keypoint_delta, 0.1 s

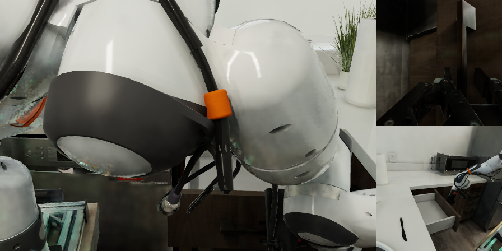R 173 545 641, -39 66 65, 4 -69 72, 32. Camera 667, 0 40 91, 100 0 0

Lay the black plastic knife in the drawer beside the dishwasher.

R504503501501503499502496505
